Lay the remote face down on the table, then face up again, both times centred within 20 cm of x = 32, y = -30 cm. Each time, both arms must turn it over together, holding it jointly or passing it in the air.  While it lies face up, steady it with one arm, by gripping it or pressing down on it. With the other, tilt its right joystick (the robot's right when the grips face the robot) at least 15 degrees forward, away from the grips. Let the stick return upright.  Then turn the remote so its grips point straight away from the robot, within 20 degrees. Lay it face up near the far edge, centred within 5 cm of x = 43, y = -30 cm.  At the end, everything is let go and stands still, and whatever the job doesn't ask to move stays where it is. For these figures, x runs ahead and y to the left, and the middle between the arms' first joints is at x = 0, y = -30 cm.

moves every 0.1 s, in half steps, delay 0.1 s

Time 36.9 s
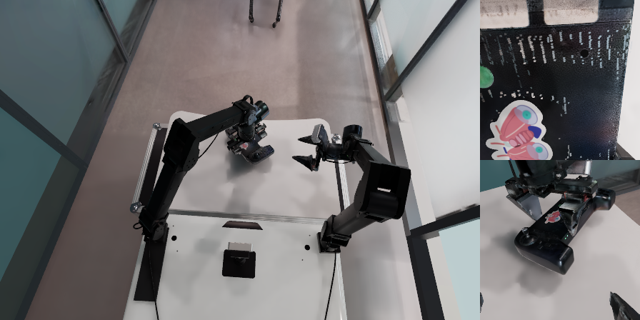C562 R551699369411535530536513592086 L509723383505600508579491560080

L513492554508398501490
L511492553508400501490
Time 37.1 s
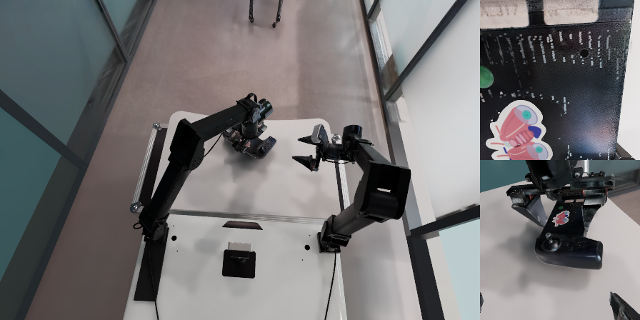C562 R551699369411535530536514592086 L511724387502600509556491582080

L505496547508422503490
L502500542508442503490
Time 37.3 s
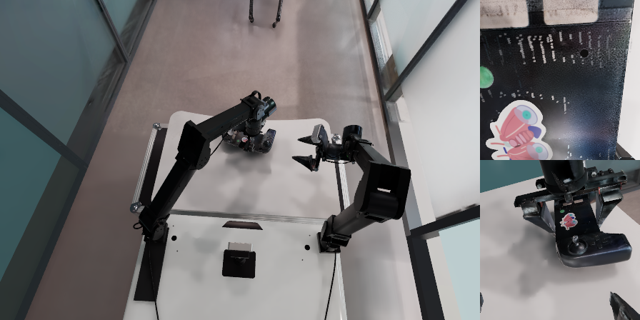C562 R551699369411535530536514592086 L513725391498600510531491595080

L495504530508468503490
L492504517508486503490
